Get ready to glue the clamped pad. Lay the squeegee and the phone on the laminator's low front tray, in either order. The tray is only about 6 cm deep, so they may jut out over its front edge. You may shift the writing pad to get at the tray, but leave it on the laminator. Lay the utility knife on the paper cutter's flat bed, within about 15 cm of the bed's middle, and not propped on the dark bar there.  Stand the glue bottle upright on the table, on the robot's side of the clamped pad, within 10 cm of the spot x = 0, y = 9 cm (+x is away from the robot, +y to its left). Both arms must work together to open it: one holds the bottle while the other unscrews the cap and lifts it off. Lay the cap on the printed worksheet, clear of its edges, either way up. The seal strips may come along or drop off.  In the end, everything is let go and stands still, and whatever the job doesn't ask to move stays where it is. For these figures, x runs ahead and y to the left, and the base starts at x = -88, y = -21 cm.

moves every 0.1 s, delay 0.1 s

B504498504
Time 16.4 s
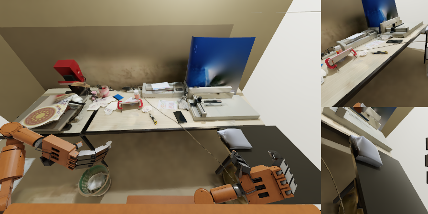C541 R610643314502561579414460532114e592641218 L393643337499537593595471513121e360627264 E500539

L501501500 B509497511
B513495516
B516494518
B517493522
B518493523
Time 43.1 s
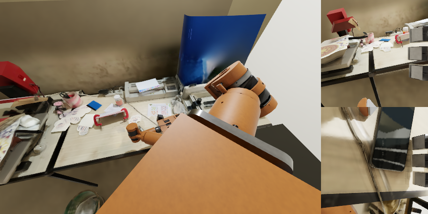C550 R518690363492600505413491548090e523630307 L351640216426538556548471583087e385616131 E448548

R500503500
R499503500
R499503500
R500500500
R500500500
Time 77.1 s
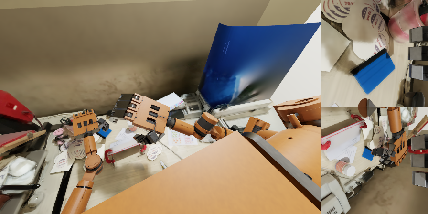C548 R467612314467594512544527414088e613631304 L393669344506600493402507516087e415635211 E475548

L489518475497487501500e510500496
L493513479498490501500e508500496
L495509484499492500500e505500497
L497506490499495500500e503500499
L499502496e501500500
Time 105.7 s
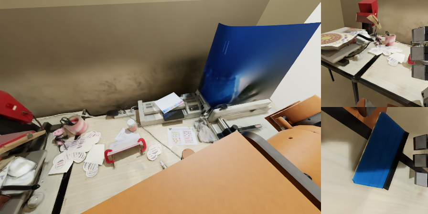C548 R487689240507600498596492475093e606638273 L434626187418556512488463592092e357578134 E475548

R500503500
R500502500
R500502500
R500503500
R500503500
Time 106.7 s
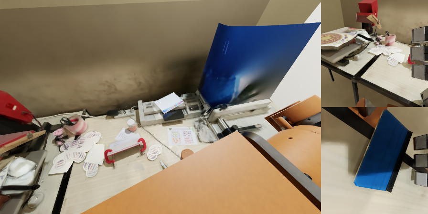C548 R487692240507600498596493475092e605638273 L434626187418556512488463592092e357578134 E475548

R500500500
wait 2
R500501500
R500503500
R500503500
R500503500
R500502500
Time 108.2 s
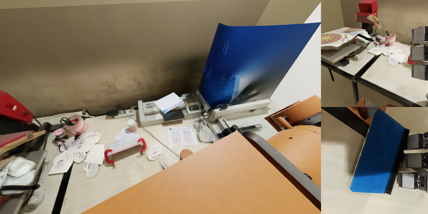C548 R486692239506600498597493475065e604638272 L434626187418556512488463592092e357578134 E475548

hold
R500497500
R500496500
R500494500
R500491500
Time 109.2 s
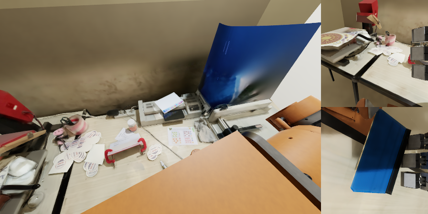C548 R494675241504600499593496463064e621631267 L434626187418556511488463592092e357578134 E475548

R547467507503518502500
R547466506502518502500
R547466505502518502500
R528480501500511501500
R510495497498503500500
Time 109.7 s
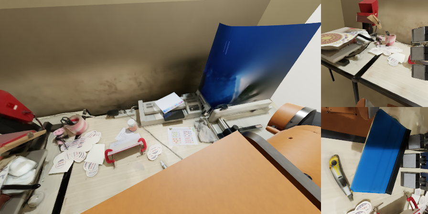C548 R515659244501600504578502438064e649612253 L434626187418556512488463592092e357578134 E475548

R500500500
hold
hold
hold
R499499501e499501501
R495500505500501501500e497504500
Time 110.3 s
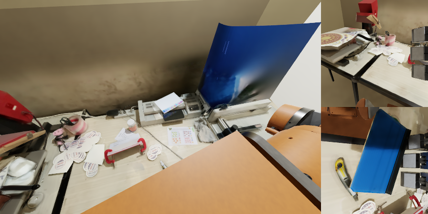C548 R515660245501600504578502438064e650610251 L434626187418556512488463592092e357578134 E475548

R490502511501503503500e493507499
R484502518502505504500e490509498
R480502523502506505500e486512497
R476501529503508506500e483514496
R473500534503510507500e480516496
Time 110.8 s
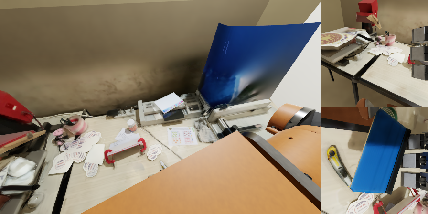C548 R507661255494599509571511431064e645615250 L434626187418556512488463592092e357578134 E475548

R471499540503511508500e477517497
R470498545503513508500e475518497
R470496550504515508500e472518497
R471495554503516509500e470518497
R473495558503517509500e468517498
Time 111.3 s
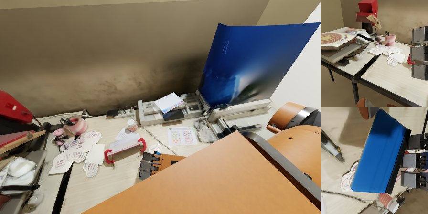C548 R492660280483597520549526417064e632623249 L434626187418556512488463592092e357578134 E475548

R477495560503519508500e466516498
R480495561502520507500e466515498
R484497561501520506500e465513499
R489499560500520505500e464512500
R493501557499521504500e465510500
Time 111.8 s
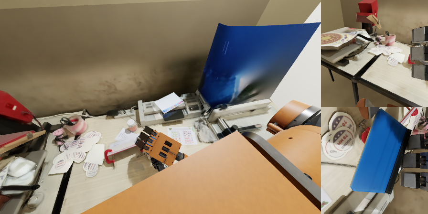C548 R484659312483593532513534407065e614631248 L434626187418556512488463592092e357578134 E475548

R497504554499520503500e466508501
R499506548498519502500e467507501
R502508543497518501500e469505501
R503510537496517500500e471503501
R504511531496515499500e473502501
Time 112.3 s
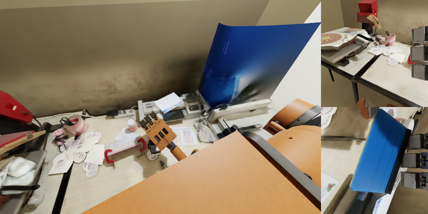C548 R485664337494594534480532407064e598634249 L434626187418556512488463592092e357578134 E475548

R504511524496513499500e477501501
R504511519496511499500e481500501
R503510514496508499500e485500501
R502507509497505499500e489500500
R501504505499503500500e494500500
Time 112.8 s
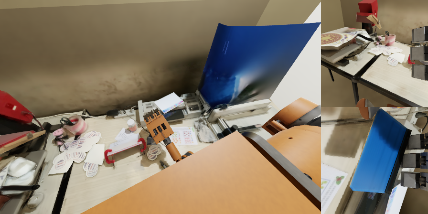C548 R487669347502596528464527411064e589634249 L434626187418556512488463592092e357578134 E475548

R500501502e497500500
hold
hold
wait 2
R497501505
R494502510501500500500
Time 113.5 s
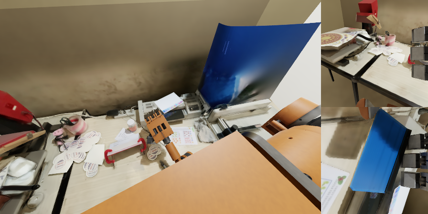C548 R487670348502596528463526411064e587635250 L434626187418556512488463592092e357578134 E475548

R493502513502500500500
R493502513502500500500
R494501512502500500500
R494501511
R495501510502499500500
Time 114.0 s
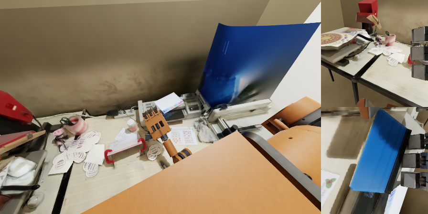C548 R484671354502595530463529412064e583636256 L434626187418556512488463592092e357578134 E475548

R495500509
R496500508
R496501507501500500500
R496501506
R497500506
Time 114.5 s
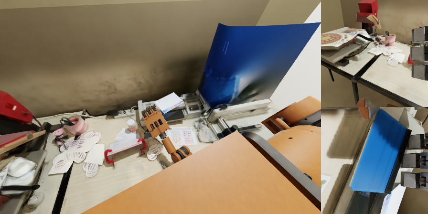C548 R482672358502595532464531412064e581636260 L434626187418556512488463592092e357578134 E475548

R497500505501500500500
R497501505
R497501504
R498500504501500501500
R498500504e501502508
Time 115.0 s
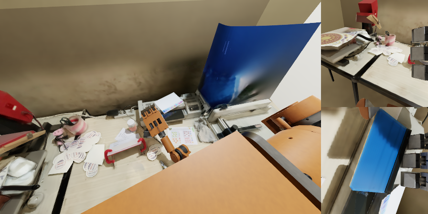C548 R481672360501594533463532412064e580637262 L434626187418556512488463592092e357578134 E475548

R498500503
R498500503
R499500503
R499500503501500500500
R498500502
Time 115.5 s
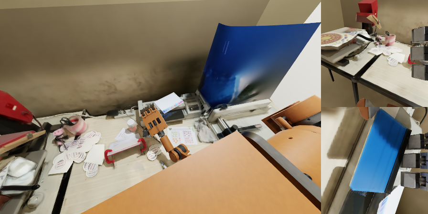C548 R479672362501594534463532413064e579637264 L434626187418556512488463592092e357578134 E475548

R498500502
R499500503
R499500503
R499500503
R498500502501499500500
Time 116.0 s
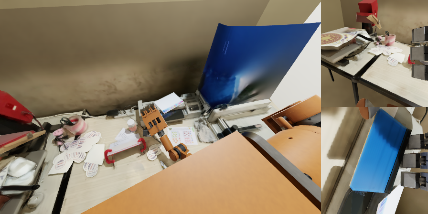C548 R479673363501594534463532413064e578637266 L434626187418556512488463592092e357578134 E475548

R498500502
R499500502
hold
hold
hold
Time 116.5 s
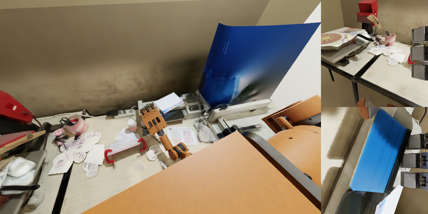C548 R478672364500594535464533413064e578637267 L434626187418556512488463592092e357578134 E475548

hold
R499499501
R499500502
R500500503
R500500503501501499500
R499499503
R499499503
R499500503
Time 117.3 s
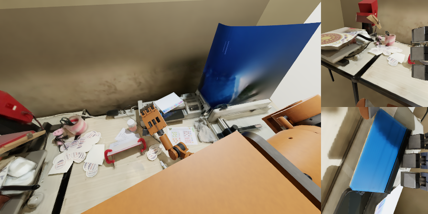C548 R478673365502593536464534413064e577637268 L434626187418556512488463592092e357578134 E475548

R500500503
R500500503
R499500503
R499500503
R499500503
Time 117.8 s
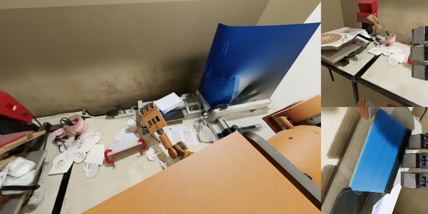C548 R478673366502593536464535413064e577637269 L434626187418556512488463592092e357578134 E475548

R500500500
R500500500
hold
hold
R500500501
R500500502
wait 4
R500500501500500500513
R500500500500500500513
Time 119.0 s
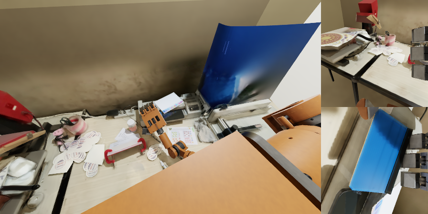C548 R478673367502593537464535413072e577637270 L434626187418556512488463592092e357578134 E475548

hold
hold
hold
hold
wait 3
R501498495
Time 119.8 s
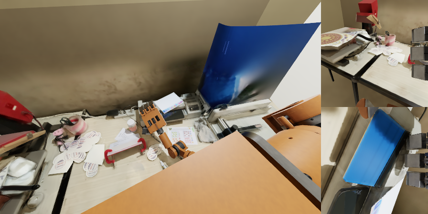C548 R478672367502593537464535413076e577637269 L434626187418556512488463592092e357578134 E475548

R502496490
R501497492
R500480489
R500461483499499500500
R495470488497496500500
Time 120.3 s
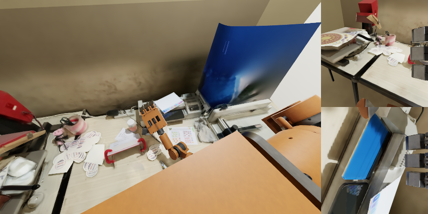C548 R478663362502593536464535413076e579637265 L434626187418556512488463592092e357578134 E475548

R490490495495494499500
R488496499495494499500
R487494500495494499500
R487494500495494499500
R492496500497496499500
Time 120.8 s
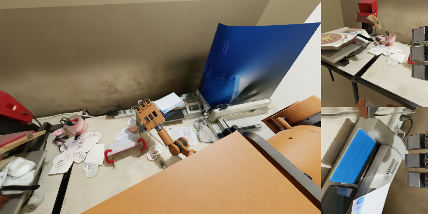C548 R472659360499596527474526407076e582637265 L434626187418556512488463592092e357578134 E475548

R492498501497496499500
R488498501496495499500
R486497500496494499500
R486497500495494500500
R487497501495494499500
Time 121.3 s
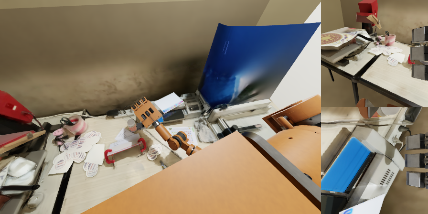C548 R466658360498598520483519403076e582638271 L434626187418556512488463592092e357578134 E475548

R487497502496494499500
R487497501496495499500
R489497501496495499500
R490498500496495500500
R491498501497496500500
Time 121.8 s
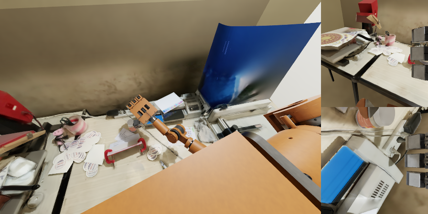C548 R460656360498599512493512401076e581638280 L434626187418556512488463592092e357578134 E475548

R491498501497496499500
R493499501498497499500
R494499501498497499500
R494499500498497500500
R494498501498498500500
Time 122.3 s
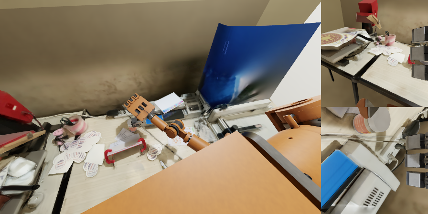C548 R456656360498600508499508400076e580637286 L434626187418556512488463592092e357578134 E475548

R495498501498498500500
R495499500498498500500
R496499500499498499500
R496499500499498499500
R496499500
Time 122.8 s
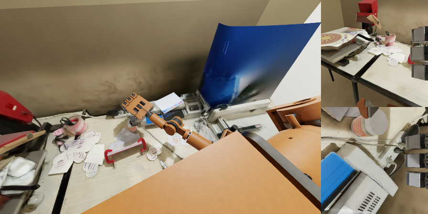C548 R453655361499600505503505400076e580637291 L434626187418556512488463592092e357578134 E475548

R497499501499499500500
R497500500499498500500
R497499500
R497499501499499500500
R497500500
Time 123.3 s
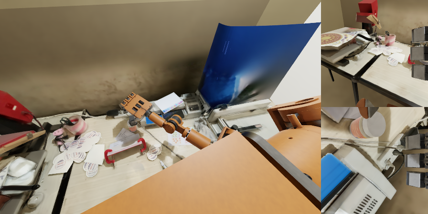C548 R452655361499600503505503400076e580636294 L434626187418556512488463592092e357578134 E475548

R497500500499499500500
R497499500499498500500
R497499500
R498500501499499499500
R498500500
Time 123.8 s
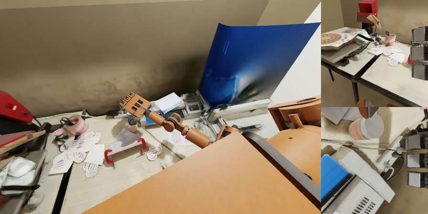C548 R450655361499600501508501400076e579635296 L434626187418556512488463592092e357578134 E475548

R498499500499499500500
hold
hold
hold
hold
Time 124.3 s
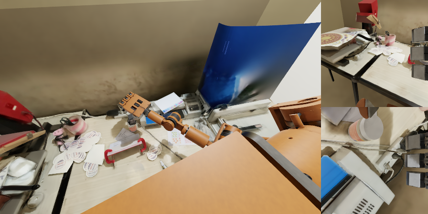C548 R450654361499600500509500400076e580634301 L434626187418556512488463592092e357578134 E475548

R500505500500496500508
R500510499500492500508
R502510501500491500500
R502507502500494500500
R501507502501497500500
R500507501
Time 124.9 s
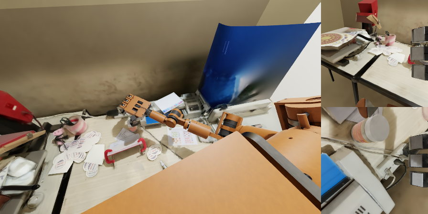C548 R450659360499600500520500402084e586631312 L434626187418556512488463592092e357578134 E475548

R500507501500499500500
R500507501
R500506500500499500500
R500505499
R500504500500499500500
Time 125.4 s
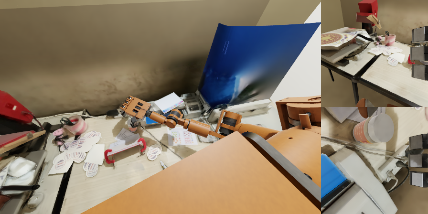C548 R450663360499600500522500402084e586630315 L434626187418556512488463592092e357578134 E475548

R500505501
R500504501
R501503500500499500500
R500503500
R500503501
